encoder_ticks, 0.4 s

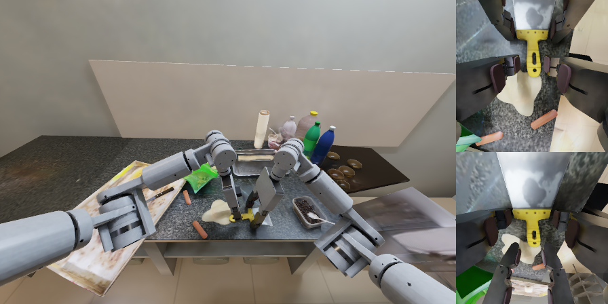R joints 148 -93 47 75 49 -109 -41, 514 -146 16, -1 22 -97, -100 -5 0, 101. L joints -141 -112 151 -66 -41 93 13, 507 -73 49, 2 -24 -97, -100 -10 0, 66. Torso joints 341. Base. Camera 61 1 760, 80 -2 -60, 0 -100 4
3734,988,2578,2902,2603,813,1583,101,440,779,3771,1296,1580,3108,2192,66,341,0,0,2048

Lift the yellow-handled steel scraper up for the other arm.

3776,939,2527,2840,2591,785,1602,101,442,780,3772,1290,1582,3111,2184,71,341,0,0,2048
